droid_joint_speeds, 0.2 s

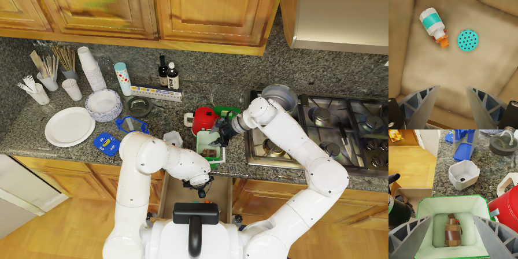R joints 31 -42 -30 -86 68 24 62, 467 -63 181, 4 64 -76, 100 -7 0, 58. L joints -45 -97 54 -115 -40 6 -24, 321 -19 -44, 14 -6 -99, -25 96 -10, 36. Camera -104 6 1113, 55 1 -83, 3 -100 1

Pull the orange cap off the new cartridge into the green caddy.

[0.00, 0.00, 0.00, 0.00, 0.00, 0.00, 0.00, 0.25, 0.36, -0.20, -0.14, 0.33, -0.62, 0.37, -0.18, 0.54]
